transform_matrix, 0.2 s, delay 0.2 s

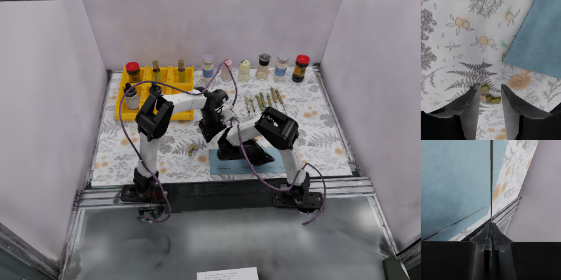R 164 -203 51, 42 -74 -53, 29 -45 85, 1. L 252 66 62, 4 -19 -98, -89 -46 5, 25. Camera -593 17 1155, 61 3 -79, 4 -100 0
right matrix: 0.862 0.286 0.419 0.164 0.507 -0.449 -0.736 -0.203 -0.023 0.847 -0.532 0.051; gripper: 0.001
left matrix: 0.458 -0.888 0.038 0.252 -0.869 -0.457 -0.189 0.066 0.185 0.054 -0.981 0.062; gripper: 0.025

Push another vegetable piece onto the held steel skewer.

right matrix: 0.948 0.307 0.082 0.258 0.314 -0.866 -0.389 -0.153 -0.048 0.395 -0.918 0.050; gripper: 0.000
left matrix: 0.963 -0.170 0.211 0.231 -0.164 -0.985 -0.047 0.116 0.216 0.011 -0.976 0.060; gripper: 0.026
